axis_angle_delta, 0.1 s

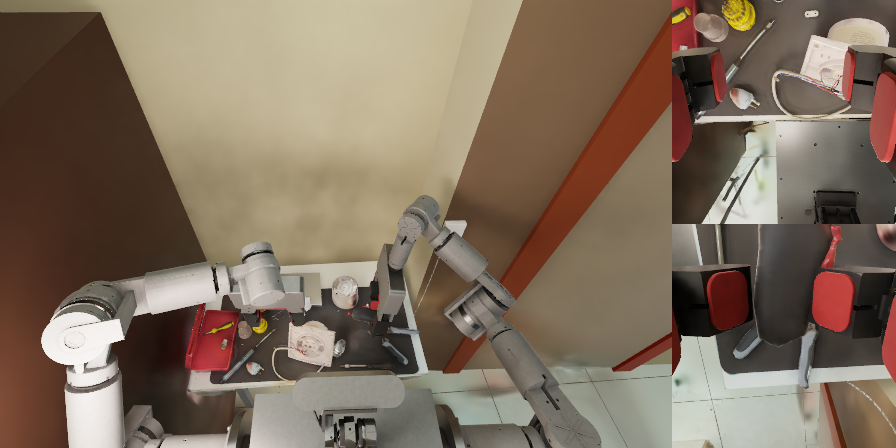R 436 -129 161, -3 11 -99, 100 -6 -4, 9. L 397 178 249, 18 3 -98, -5 -100 -4, 106. Camera -114 32 1259, 66 -3 -75, -3 -100 1

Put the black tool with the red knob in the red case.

right position: -2.8 3.2 1.8; rotation: 0.22 0.01 0.98 9.2; gripper: 0.0
left position: -1.5 -5.2 1.5; rotation: -0.07 -0.02 -1.00 23.0
